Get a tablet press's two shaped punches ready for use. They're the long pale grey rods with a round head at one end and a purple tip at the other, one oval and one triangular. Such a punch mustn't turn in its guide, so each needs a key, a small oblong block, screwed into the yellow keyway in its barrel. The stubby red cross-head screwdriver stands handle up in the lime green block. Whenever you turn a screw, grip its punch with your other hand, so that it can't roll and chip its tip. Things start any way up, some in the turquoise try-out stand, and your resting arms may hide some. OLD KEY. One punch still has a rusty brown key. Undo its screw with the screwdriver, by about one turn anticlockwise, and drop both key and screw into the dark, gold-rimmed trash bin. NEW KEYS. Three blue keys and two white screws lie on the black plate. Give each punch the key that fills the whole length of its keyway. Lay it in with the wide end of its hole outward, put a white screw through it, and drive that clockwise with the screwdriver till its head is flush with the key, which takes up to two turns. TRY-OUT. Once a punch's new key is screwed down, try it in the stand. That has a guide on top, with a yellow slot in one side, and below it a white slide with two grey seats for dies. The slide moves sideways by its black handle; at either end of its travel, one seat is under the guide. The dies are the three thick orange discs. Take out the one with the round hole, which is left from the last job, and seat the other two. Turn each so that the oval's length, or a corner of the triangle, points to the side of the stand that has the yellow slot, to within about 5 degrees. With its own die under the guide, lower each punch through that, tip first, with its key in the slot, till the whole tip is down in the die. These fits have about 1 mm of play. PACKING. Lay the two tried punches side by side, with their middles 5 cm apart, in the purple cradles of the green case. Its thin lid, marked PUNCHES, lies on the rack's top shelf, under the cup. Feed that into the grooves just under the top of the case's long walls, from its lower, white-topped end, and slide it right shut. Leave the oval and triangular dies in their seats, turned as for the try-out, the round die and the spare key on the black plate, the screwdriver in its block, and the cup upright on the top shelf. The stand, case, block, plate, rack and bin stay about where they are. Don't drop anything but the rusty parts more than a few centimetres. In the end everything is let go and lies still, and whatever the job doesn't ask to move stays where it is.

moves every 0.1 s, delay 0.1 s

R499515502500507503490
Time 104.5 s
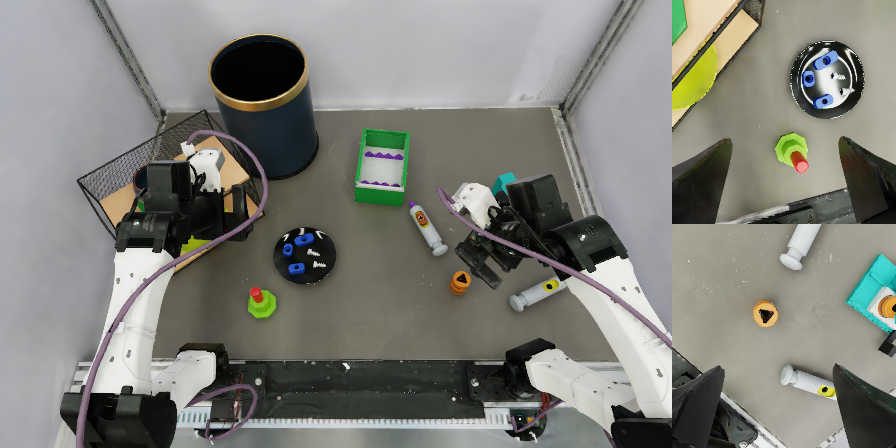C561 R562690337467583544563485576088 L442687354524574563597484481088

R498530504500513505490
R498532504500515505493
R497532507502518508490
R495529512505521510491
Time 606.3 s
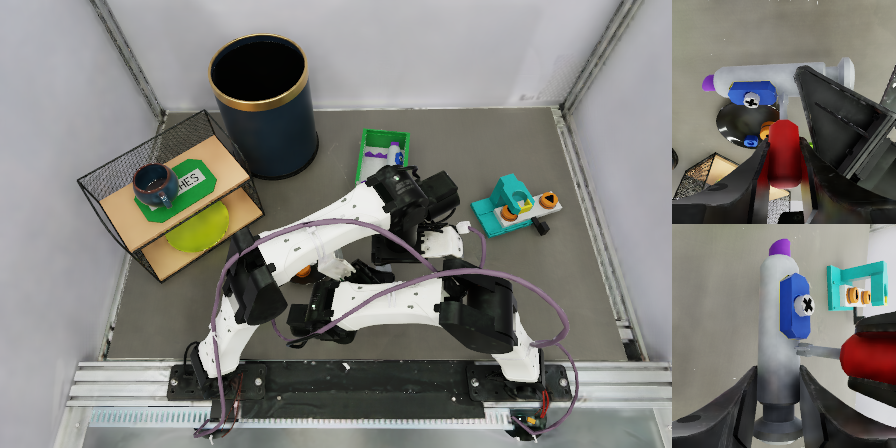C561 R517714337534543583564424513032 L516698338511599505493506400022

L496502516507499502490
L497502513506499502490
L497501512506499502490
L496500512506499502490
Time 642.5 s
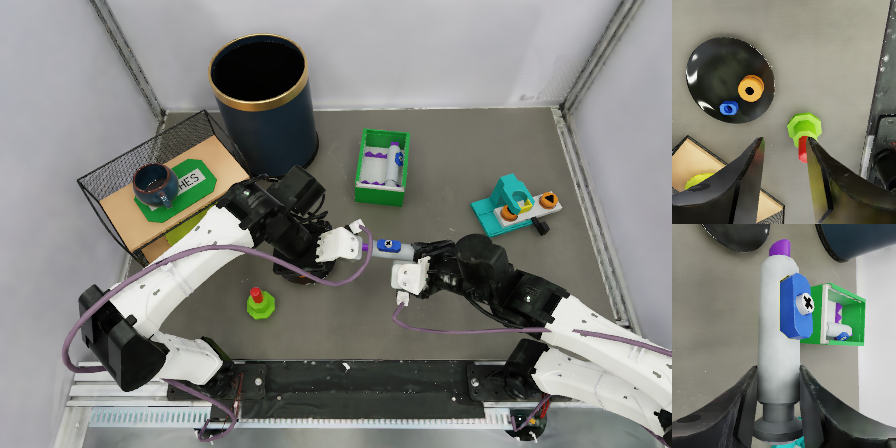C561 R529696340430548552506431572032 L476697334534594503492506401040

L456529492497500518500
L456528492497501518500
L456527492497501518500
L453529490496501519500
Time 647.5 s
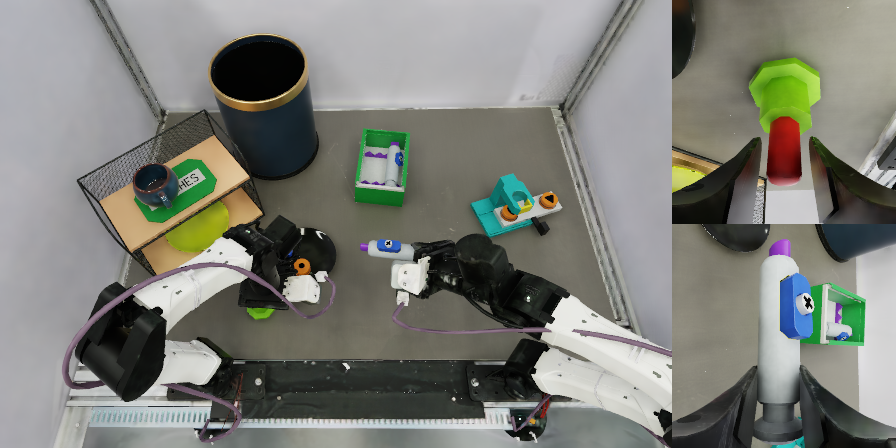C561 R529696340430548552506431572032 L450727330500600500491500400040

L501500499500500500460
L501500499500501500472
L500500500500500500479
L500500500500500500479
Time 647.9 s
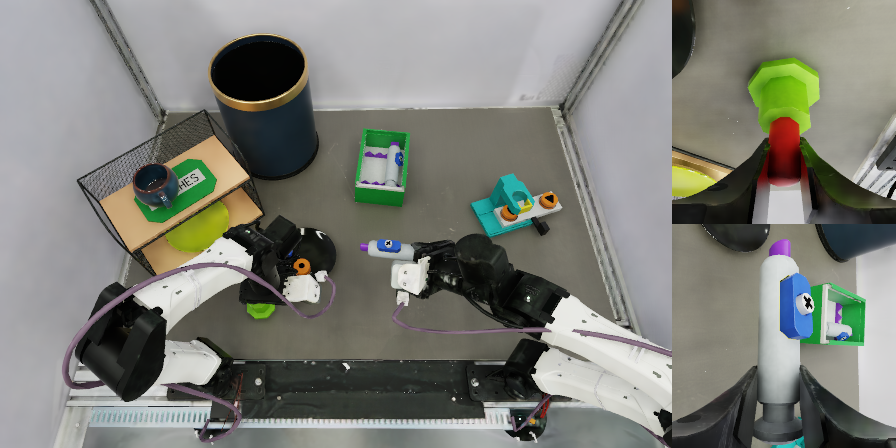C561 R529696340430548553506431572032 L450727330500600500492500400022

L500500500500500500479
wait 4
R499504505500506497490
R499509510500511495490
R499510516500517492490
R498507518501519493490
R499501522504522493490
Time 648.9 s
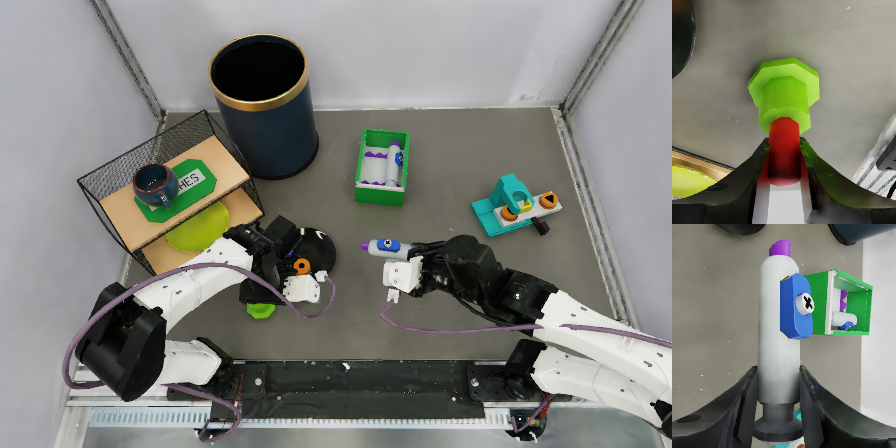C561 R529702343441556557506432573032 L450727330500600500492500400022

R501497523506524494490
R502495524509525494490
R502497525509526494490
R504502524511526493490
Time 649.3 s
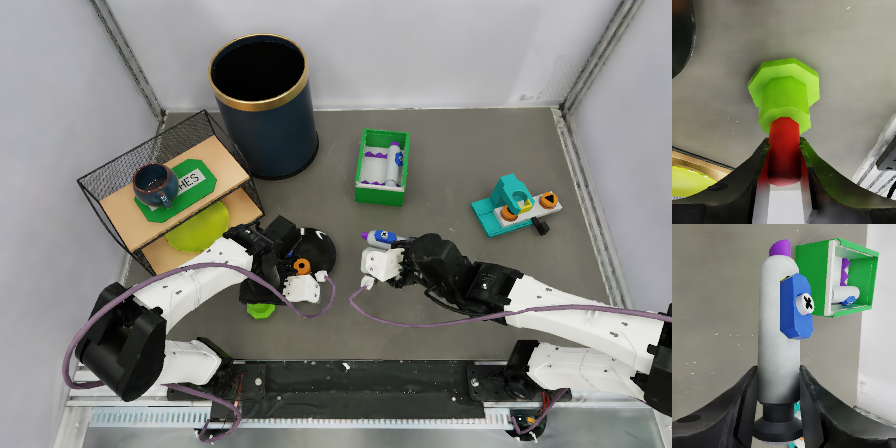C561 R528704349459559569512428569032 L450727330500600500492500400022

R505505524512526492490
R505510523514526492490
R505513523515526492490
R505520522517525493490
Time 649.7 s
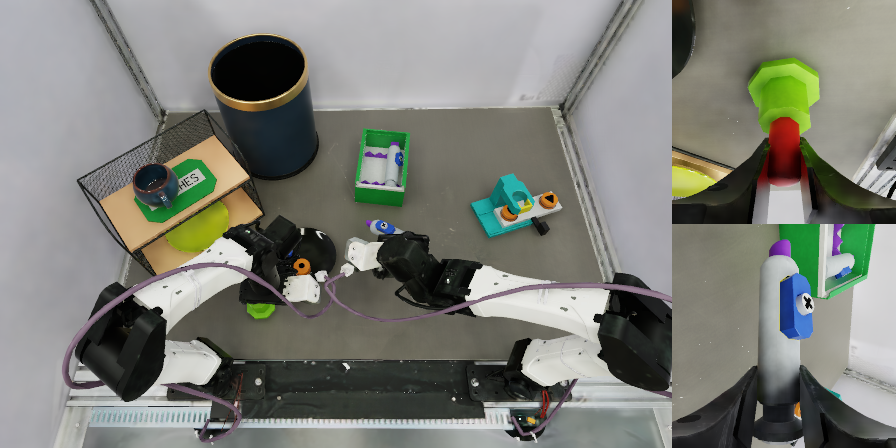C561 R528710356481557580517422560032 L450727330500600500492500400022

R505524521518523493490
R505516515516518496490
R505503509513513499490 L500494500
R505491503510509501490 L500489499
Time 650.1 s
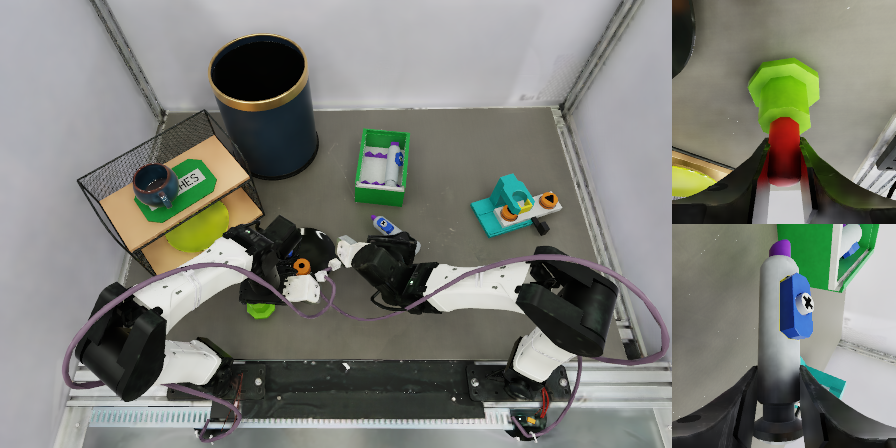C561 R528720361498550586518415550032 L450727330500600500492500400022

R505487501508507502490 L499483499
R505491499506505500490 L500478500
R505493498505504499490 L501473502
R505493497504504499490 L501471502
